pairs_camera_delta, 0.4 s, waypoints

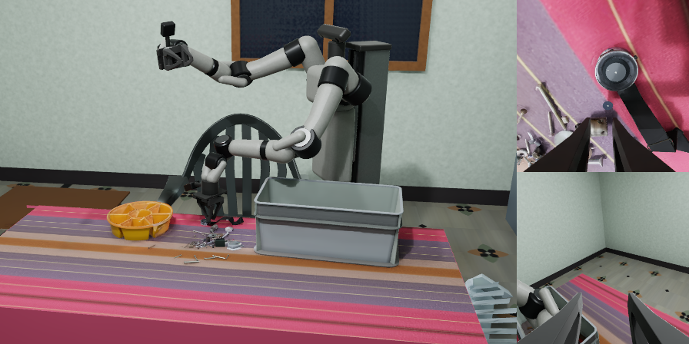R -224 -346 1730, 57 26 -78, -82 29 -50, 37. L -159 152 1884, -1 94 33, 66 -24 71, 18. Camera 829, 0 -94 -34

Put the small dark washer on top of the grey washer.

R: position x=+0 y=+0 z=+0 rotation rx=+0.0 ry=+0.0 rz=+0.1 grip=+1 | L: position x=+2 y=+21 z=+10 rotation rx=+0.3 ry=-0.2 rz=-0.4 grip=+1
